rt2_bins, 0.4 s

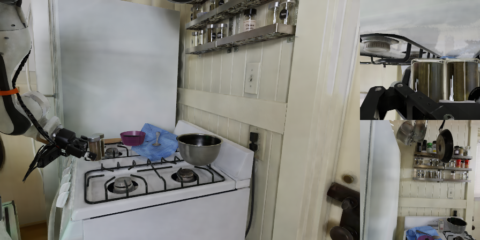R 360 157 71, 75 -54 -39, 58 81 0, 84. Camera 74 -656 361, 63 75 -18, 77 -64 4

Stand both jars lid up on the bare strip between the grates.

0 128 128 121 128 128 128 124
